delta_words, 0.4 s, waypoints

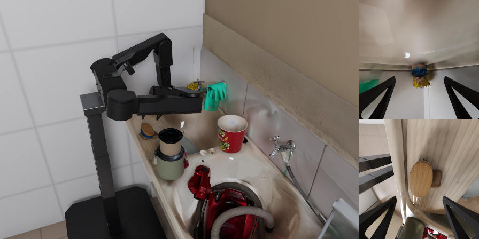R -174 1055 1556, -27 92 -28, 82 37 44, 96. L 8 1083 1877, 59 62 53, -67 1 74, 99. Camera 1393, 0 56 83, 100 0 0

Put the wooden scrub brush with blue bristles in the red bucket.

R left 28 down 70 near 5 tipnear 3 ccw 2 tipright 4 open 1 L right 0 tipaway 0 open 1
